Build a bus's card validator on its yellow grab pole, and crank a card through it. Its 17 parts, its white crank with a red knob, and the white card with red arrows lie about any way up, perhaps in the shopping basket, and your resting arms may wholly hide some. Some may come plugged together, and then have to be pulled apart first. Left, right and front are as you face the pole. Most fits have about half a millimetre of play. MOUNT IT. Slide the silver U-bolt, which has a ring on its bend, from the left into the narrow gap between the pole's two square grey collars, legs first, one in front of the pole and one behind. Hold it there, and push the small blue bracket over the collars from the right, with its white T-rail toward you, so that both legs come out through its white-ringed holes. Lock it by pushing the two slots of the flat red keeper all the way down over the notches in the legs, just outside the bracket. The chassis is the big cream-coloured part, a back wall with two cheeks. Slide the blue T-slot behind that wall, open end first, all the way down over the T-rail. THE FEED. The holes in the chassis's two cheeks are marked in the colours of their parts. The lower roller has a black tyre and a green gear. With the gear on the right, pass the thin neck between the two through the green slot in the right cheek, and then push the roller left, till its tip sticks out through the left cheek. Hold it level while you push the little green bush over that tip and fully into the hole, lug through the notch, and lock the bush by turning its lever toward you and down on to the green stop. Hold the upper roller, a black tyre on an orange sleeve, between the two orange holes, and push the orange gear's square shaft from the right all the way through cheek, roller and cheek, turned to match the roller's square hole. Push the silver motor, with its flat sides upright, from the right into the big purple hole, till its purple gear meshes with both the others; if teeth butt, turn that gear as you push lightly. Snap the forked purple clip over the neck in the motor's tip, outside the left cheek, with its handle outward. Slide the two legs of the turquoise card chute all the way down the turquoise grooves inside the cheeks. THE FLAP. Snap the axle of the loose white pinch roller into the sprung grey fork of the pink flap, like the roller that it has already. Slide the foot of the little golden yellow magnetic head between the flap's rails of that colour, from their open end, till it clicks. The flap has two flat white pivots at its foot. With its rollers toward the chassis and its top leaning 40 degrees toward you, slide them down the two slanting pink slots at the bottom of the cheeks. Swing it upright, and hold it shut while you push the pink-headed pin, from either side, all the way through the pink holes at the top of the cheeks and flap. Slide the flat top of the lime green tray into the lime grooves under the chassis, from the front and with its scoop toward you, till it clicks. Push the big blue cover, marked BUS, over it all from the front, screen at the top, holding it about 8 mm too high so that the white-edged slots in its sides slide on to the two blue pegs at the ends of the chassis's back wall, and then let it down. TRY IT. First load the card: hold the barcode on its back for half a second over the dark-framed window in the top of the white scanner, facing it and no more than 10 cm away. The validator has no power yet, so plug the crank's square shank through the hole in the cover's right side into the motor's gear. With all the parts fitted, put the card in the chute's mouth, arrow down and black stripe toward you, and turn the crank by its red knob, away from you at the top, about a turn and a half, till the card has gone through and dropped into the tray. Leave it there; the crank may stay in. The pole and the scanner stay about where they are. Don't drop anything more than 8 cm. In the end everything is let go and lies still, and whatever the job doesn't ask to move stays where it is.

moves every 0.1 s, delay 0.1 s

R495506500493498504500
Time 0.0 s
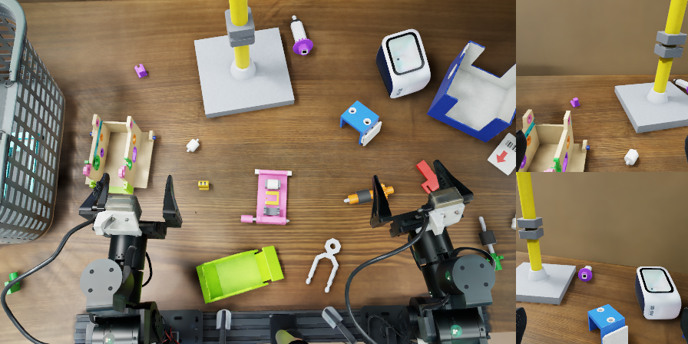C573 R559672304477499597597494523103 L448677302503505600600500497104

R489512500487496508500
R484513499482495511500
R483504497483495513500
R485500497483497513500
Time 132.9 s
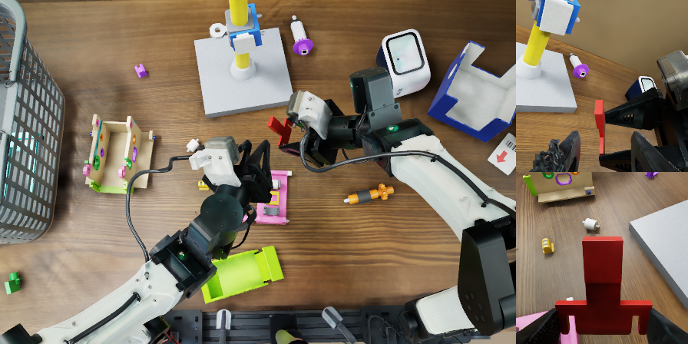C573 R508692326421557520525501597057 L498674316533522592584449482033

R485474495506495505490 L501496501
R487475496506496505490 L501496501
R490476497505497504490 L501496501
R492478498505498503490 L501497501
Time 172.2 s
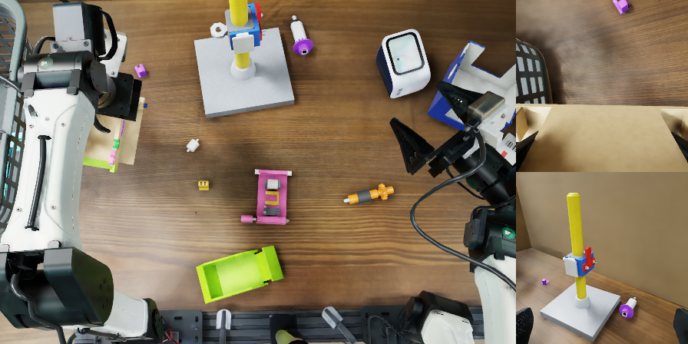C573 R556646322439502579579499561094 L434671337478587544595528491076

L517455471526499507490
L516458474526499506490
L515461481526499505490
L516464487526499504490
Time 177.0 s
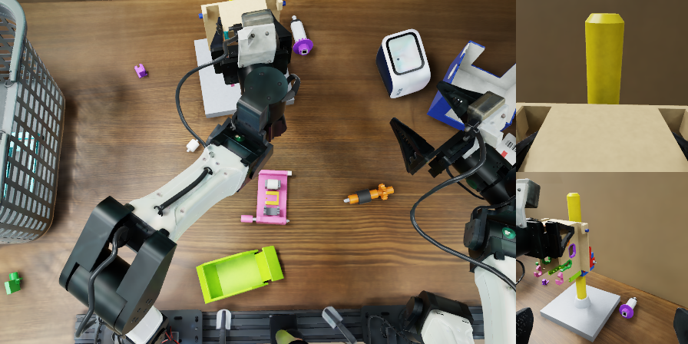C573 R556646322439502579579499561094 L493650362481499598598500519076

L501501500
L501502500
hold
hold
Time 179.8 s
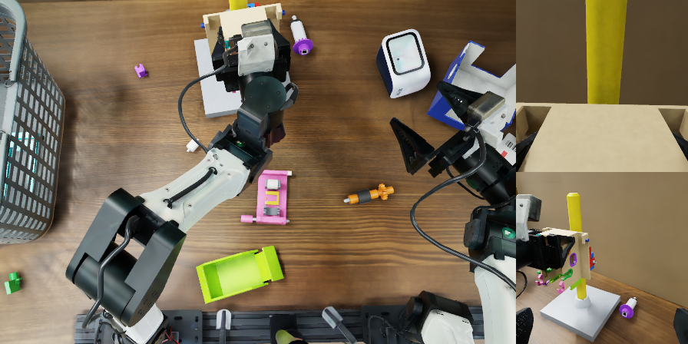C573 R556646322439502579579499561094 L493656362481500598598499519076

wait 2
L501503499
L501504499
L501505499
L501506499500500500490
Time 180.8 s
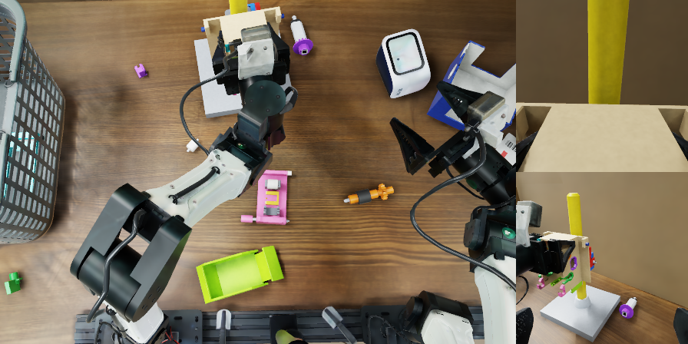C573 R556646322439502579579499561094 L493660362481500598598498519076

L501505499
L501503499
L501501499
hold
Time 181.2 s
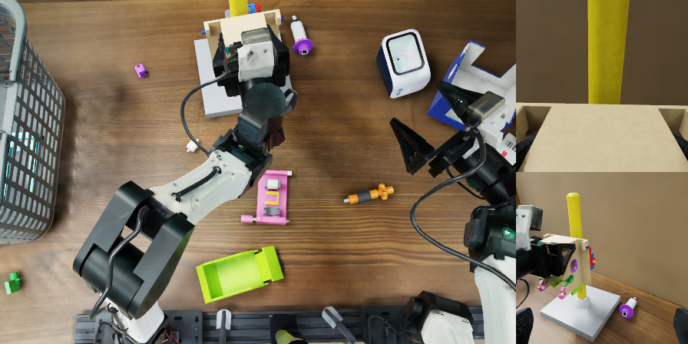C573 R556646322439502579579499561094 L493661362481499598598498519076

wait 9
L501503500
L501506500
L501510500
L501513500
L501517501
L502520501
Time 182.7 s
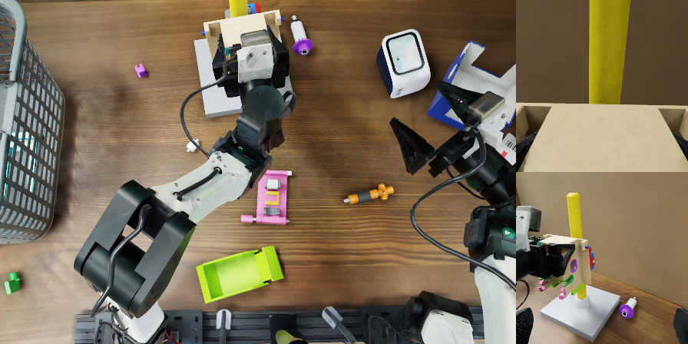C573 R556646322439502579579499561094 L493661362481497598598497519076

L501523502
L501526502497500501490
L501527502496500501490
L501530502496500501490
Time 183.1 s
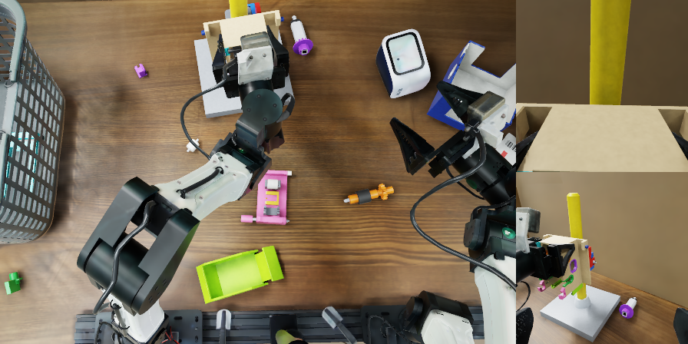C573 R556646322439502579579499561094 L493661362481495598598497519076

L501533502495500501490
L501535502494501501490
L502534502494501501490
L502534503493501501490
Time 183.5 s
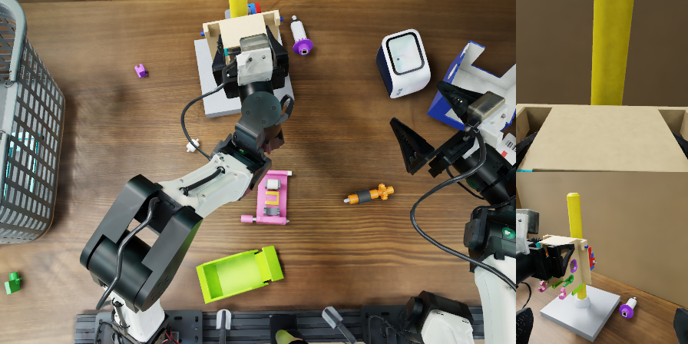C573 R556646322439502579579499561094 L492661361480493598598496519076

L502534503493501502490
L502533503493501502490
L502533502493501502490
L502533503493501502490
L502532502493501502490
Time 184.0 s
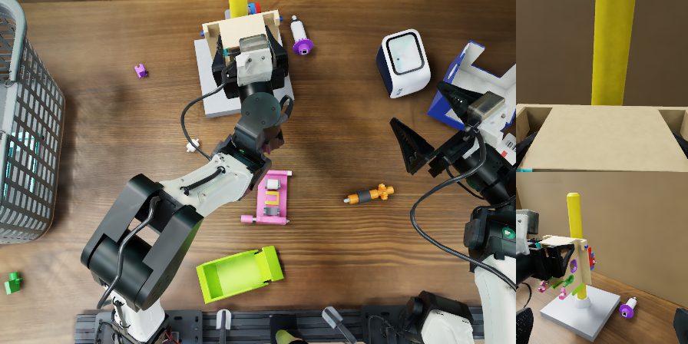C573 R556646322439502579579499561094 L492661362480493598598495520076

L502532502493501502490
L502532502493501502490
L502532502493501502490
L502532502493501502490
L502532502493501502490
L502532502493501502490
L502532502493501502490
L500500500500500500490
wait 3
L501500501495500503490
L503499502490499505490
L503496502491499504490
L501479501499499500490
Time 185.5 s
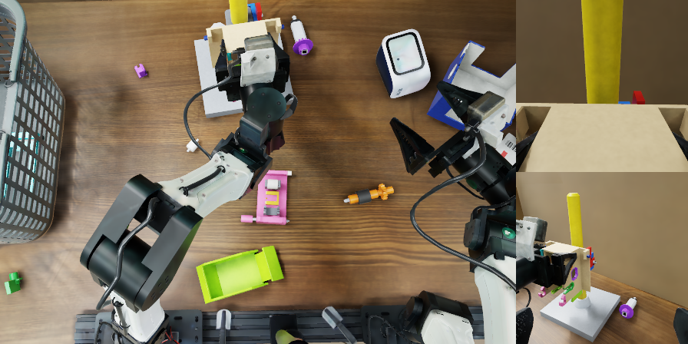C573 R556646322439502579579499561094 L493666362481503598598502519076

L500478499503499500490
L500480499504499500490
L500481499505499500490
L500482498506499500490
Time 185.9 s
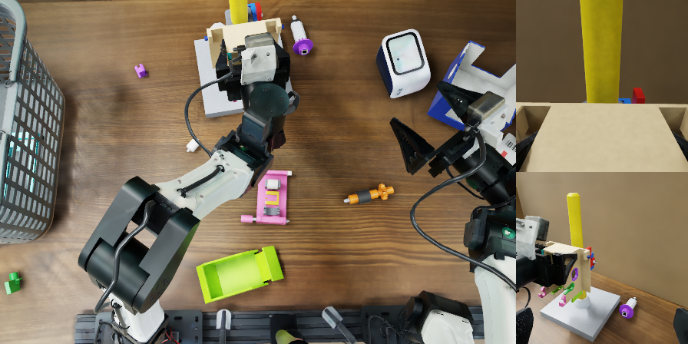C573 R556646322439502579579499561094 L493666362481504598598502519076

L498482498506499498490
L496483499505499496490
L496483500504499496490
L496483501503499495490
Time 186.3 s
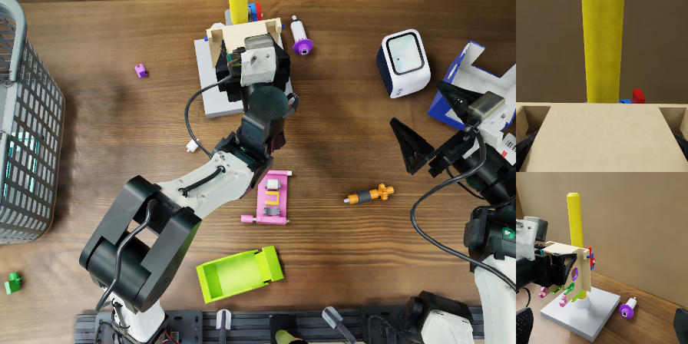C573 R556646322439502579579499561094 L493666362481503598598501519076

L497484501502499498490
L500484501501499500490
L501484500502499502490
L502484500503499503490
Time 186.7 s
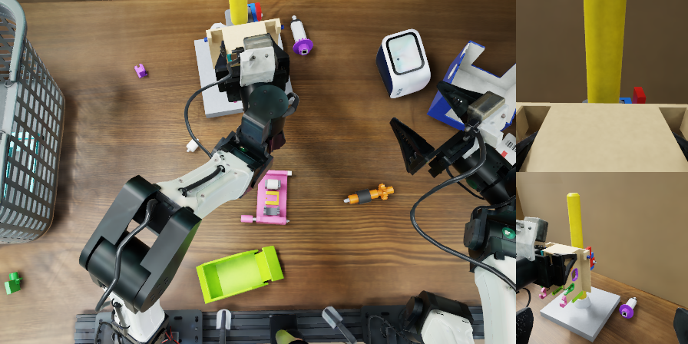C573 R556646322439502579579499561094 L493667362481504598598501519076

L501485499504499503490
L501485499505499502490
L498486499505499499490
L496485500505500497490
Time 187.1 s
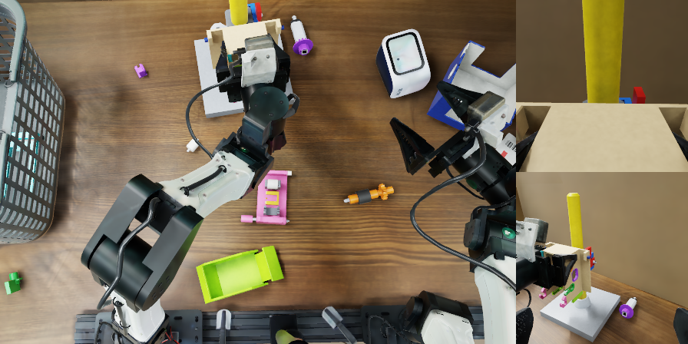C573 R556646322439502579579499561094 L493667362480502598598501520076

L496486500503500497490
L497486501502500497490
L498486501502499498490
L499487500502499500490
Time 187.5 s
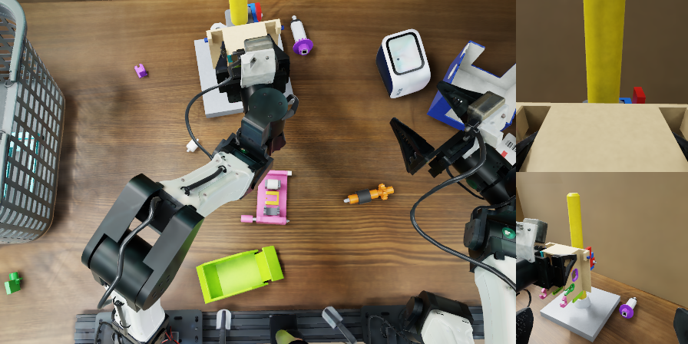C573 R556646322439502579579499561094 L493667362481502598598501519076

L499486500
L499485500
L500485500
L500485500
L500485500
L500485500
L500486500
L500486500
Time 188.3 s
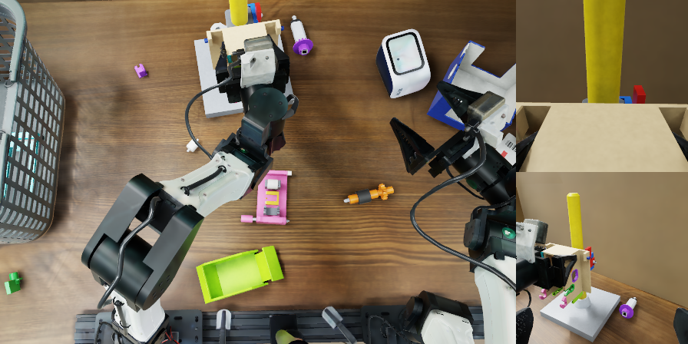C573 R556646322439502579579499561094 L493667362481503598598501519076

L500486500
L499487500503499498490
L499487500503499498490
L499487500503499498490
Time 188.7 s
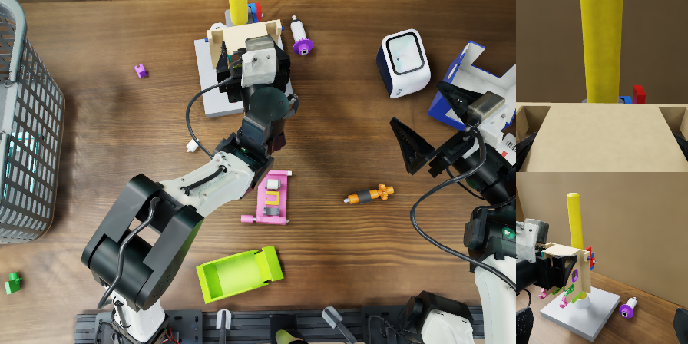C573 R556646322439502579579499561094 L494667362481503598598502519076

L499488500503499498490
L499488500503500498490
L499489500502500498490
L499490500502500498490
L499490500502500498490
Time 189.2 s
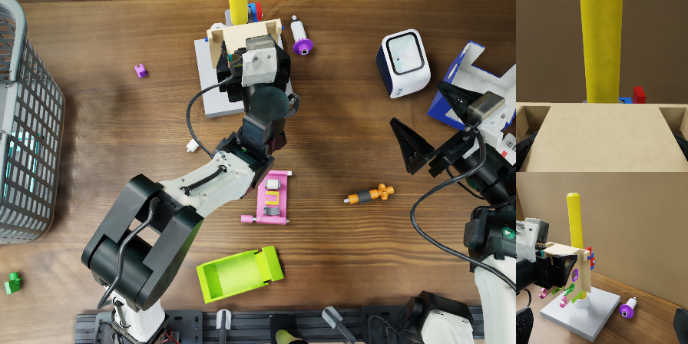C573 R556646322439502579579499561094 L494667362480503598598503520076

L499490500503500498490
L499491500502500498490
L499492500
L499493500
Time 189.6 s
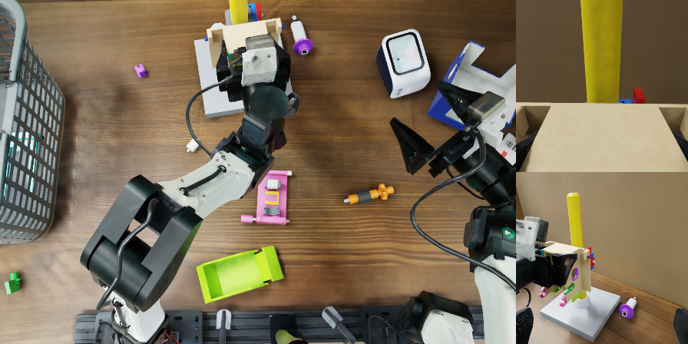C573 R556646322439502579579499561094 L494666362480502598598502519076

L499495500
L499496500
L499497500
L499497500
L499497500
L500498501
L500498501
L500498500
L500498500
L500498501
L500498500
L500498500
hold
L500498501
L498502501499500498490
L497506502496501497490
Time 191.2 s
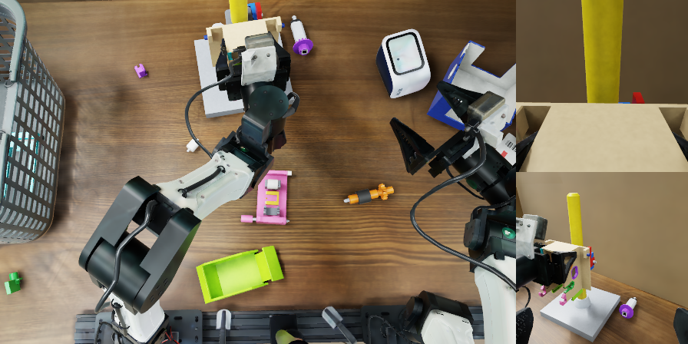C573 R556646322439502579579499561094 L494665362481502598598502519076

L497509502497501496490
L498514501498501497490
L501524501497501501490
L503525500497502502490
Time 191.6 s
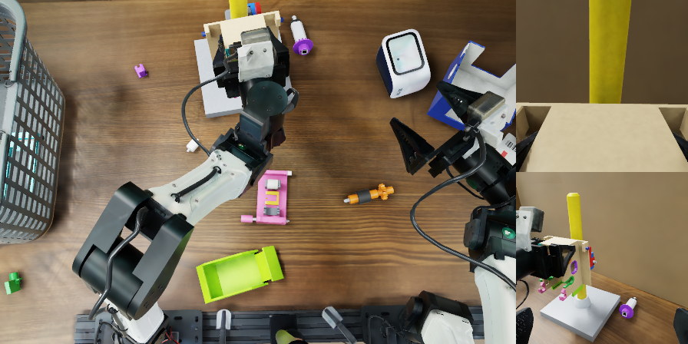C573 R556646322439502579579499561094 L493662362480502598598498520076

L503526501496501503490
L503528501496501505490
L503528501496501505490
L503530502495501506490
L502531502495501504490
L500533503494501503490
L500534503495501502490
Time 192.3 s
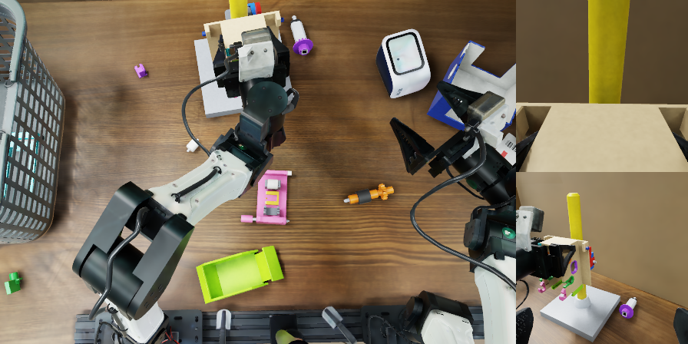C573 R556646322439502579579499561094 L493662362480501598598498520076

L500535503495501502490
L501535502495501502490
L501535502495501502490
L501535502495501502490
L501535502495501502490
L501535502495501502490
L502535502494502503490
L502534502493501503490
L502533502493502503490
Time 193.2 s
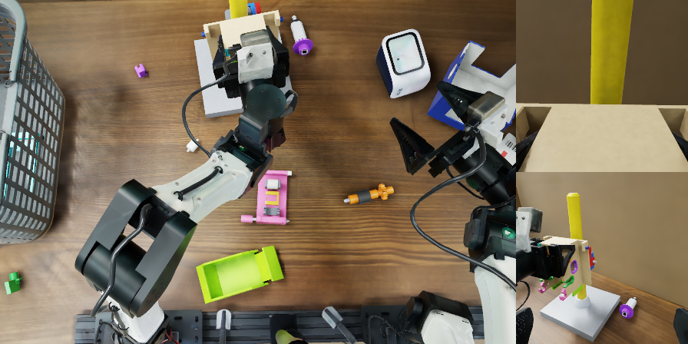C573 R556646322439502579579499561094 L493661362480499598598496520076

L502532502493502503490
L502532502493502503490
L502532501492502503490
L502532501492502503490
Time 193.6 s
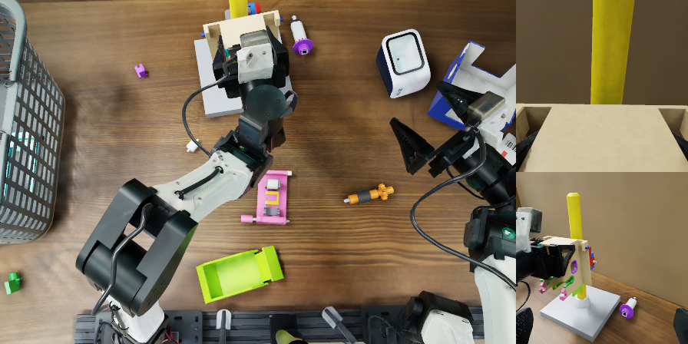C573 R556646322439502579579499561094 L493662362480499598598496520076

L502531501493502503490
L502531501493502503490
L502532502492502503490
L502531501493502503490
L502530501493502503490
L502531501493502503490
L502531501493502503490
L502531501493502503490
L500500500500500500490
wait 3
L501500501496501503490
L503500501493502505490
L503500501493502505490
L504501500495501505490
L504502499496501506490
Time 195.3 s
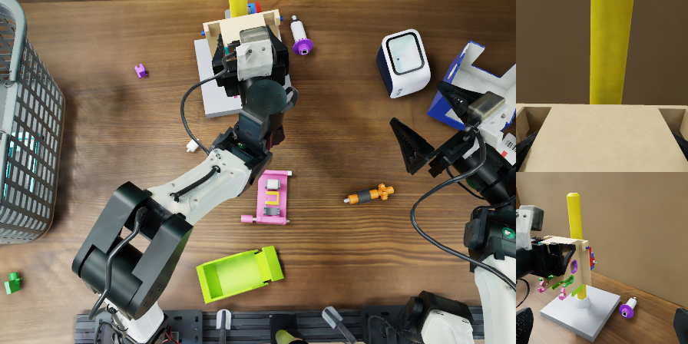C573 R556646322439502579579499561094 L493661362480502598598497520076

L504503499497500506490
L503504499498500506490
L503505498498500506490
L501506499499500504490
L499507499499500502490
L499508499
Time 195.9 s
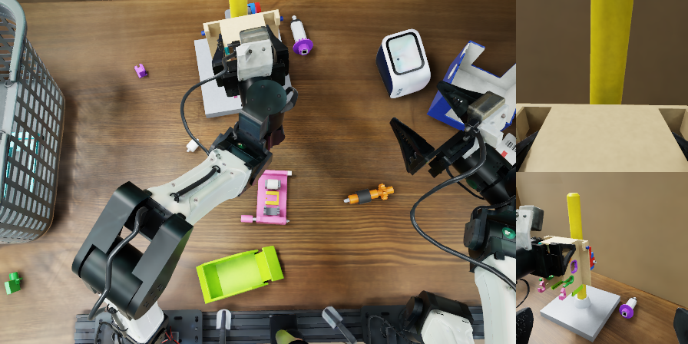C573 R556646322439502579579499561094 L493661362480502598598497520076

L500508500497501501490
L502509499496501503490
L504510499495501504490
L505511499495501506490
L505512499496501507490
L504513499497500507490
L503515499497500507490
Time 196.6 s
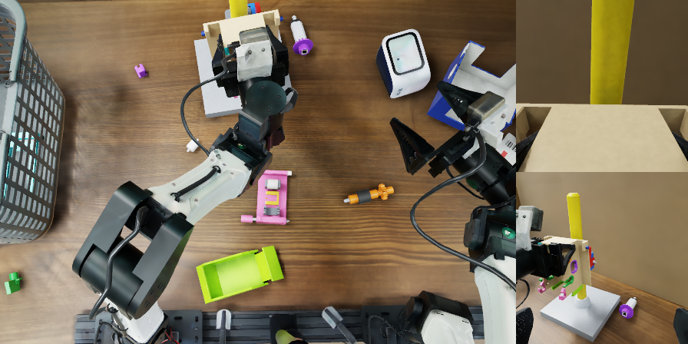C573 R556646322439502579579499561094 L493661362480501598598496520076

L501515499497501505490
L499516500497501502490
L500516500496501502490
L501516500495502501490
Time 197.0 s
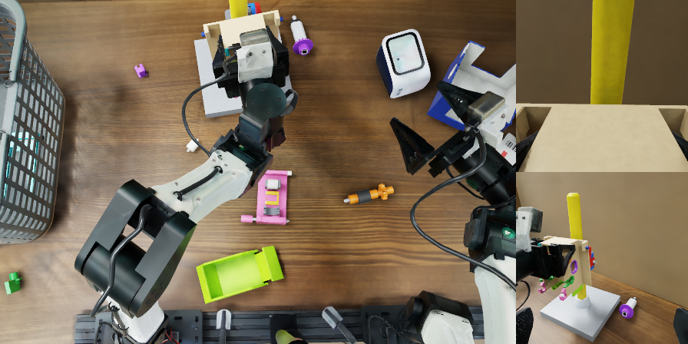C573 R556646322439502579579499561094 L493662362480500598598496520076

L503517500494502503490
L504519500493502504490
L505519500494502506490
L505519500495502507490
L505522499495502507490
L505523499496502507490
L503524500496502505490
L502525501495502502490
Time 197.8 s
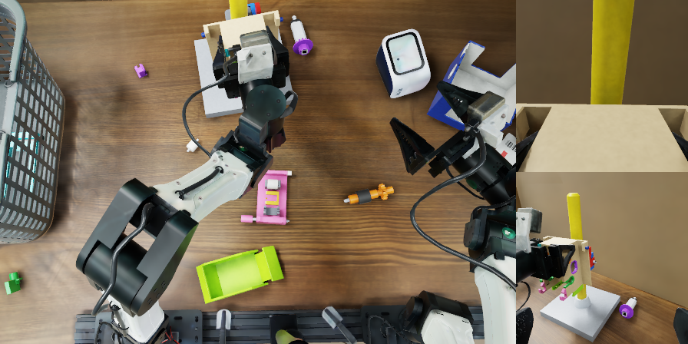C573 R556646322439502579579499561094 L493662362479498598598496520076

L502525501494502502490
L502525501493502502490
L503527501493502503490
L504528500493502504490
L504528500493502504490
L504528500493502504490
L504528500493502504490
L504528500493502504490
L504528500493502504490
L504528500493502504490
L504528500493502504490
L504528500493502504490
L504528500493502504490
L504528500493502504490
L504528500493502504490
L504528500493502504490
L504528500493502504490
L500500500500500500490
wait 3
L503500500496501504490
L507499500493502508490
L508499501493502511490
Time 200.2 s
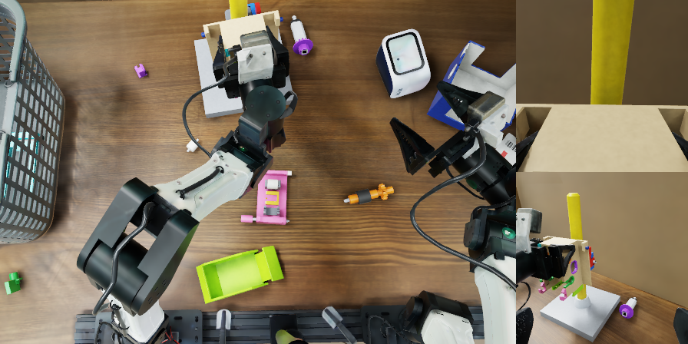C573 R556646322439502579579499561094 L493662362480500598598497520076

L508499500494501513490
L507500500496500514490
L507500500496500514490
L505502500496500513490
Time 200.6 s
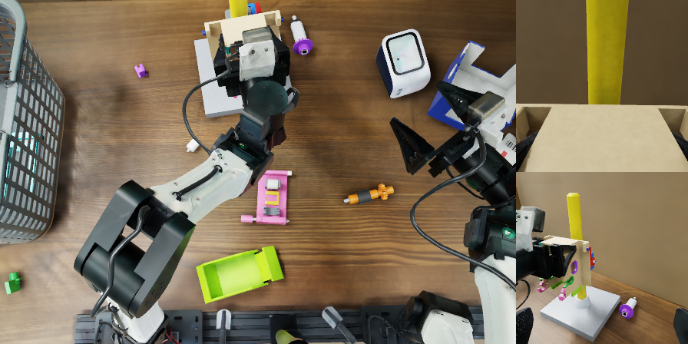C573 R556646322439502579579499561094 L493662362480501598598500520076

L504503501496500511490
L501503500497500506490
L498502500498500501490
L497503499499500498490
L497505498499500495490
L498506498499501496490
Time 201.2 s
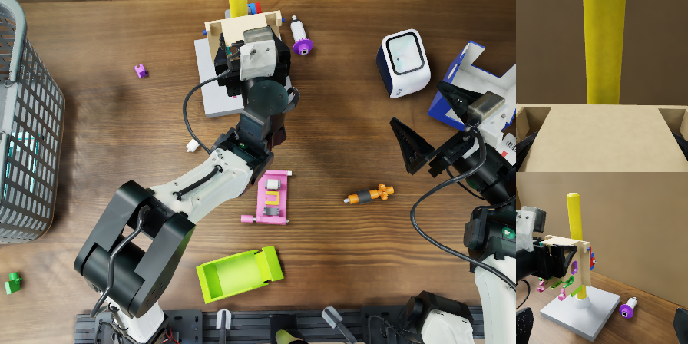C573 R556646322439502579579499561094 L493662362480501598598500520076

L498508498499501496490
L500508498498501499490
L502509498498501502490
L503510498497501503490
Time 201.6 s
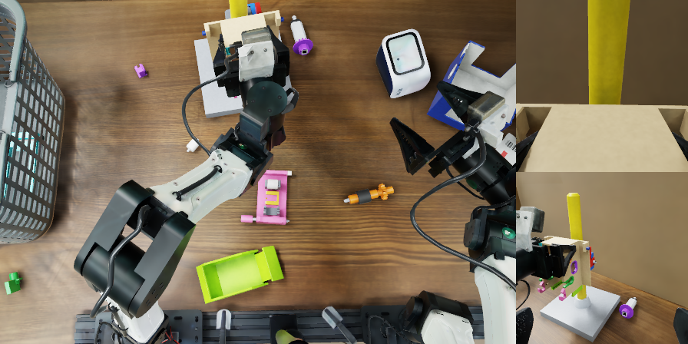C573 R556646322439502579579499561094 L493662362480501598598498520076

L504511498497501505490
L503512499497501504490
L502513499497501504490
L501514500497501503490
L500515500497501502490
L501515500497501502490
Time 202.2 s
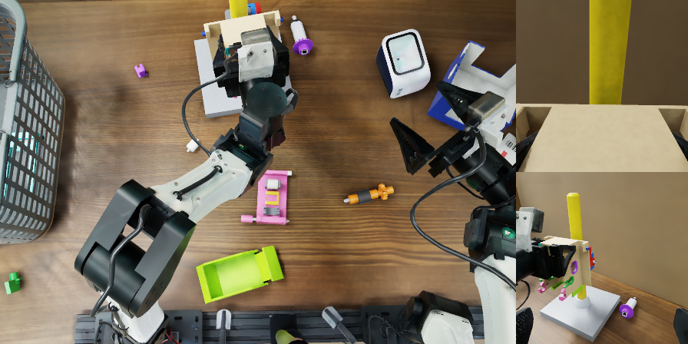C573 R556646322439502579579499561094 L493662362480500598598497520076

L501515500496501502490
L501515500496501503490
L502515500496501503490
L502515500496501503490
L502515500496501503490
L502515500496501503490
L502515500496501503490
L502515500496501503490
L501515500496501503490
L502515500496501503490
L502515500496501503490
L502515500496501503490
L502515500496501503490
L501515500496501503490
L504509499495501507490
L506504498494501510490
L507505499493501512490
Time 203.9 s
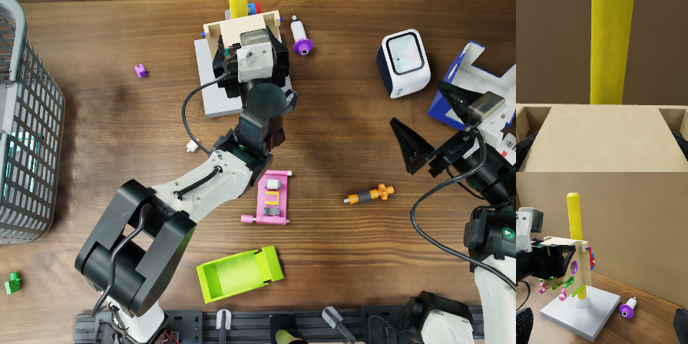C573 R556646322439502579579499561094 L493662362480500598598497520076

L506506500493501514490
L504506500495501512490
L503506500495500511490
L501507499495500508490
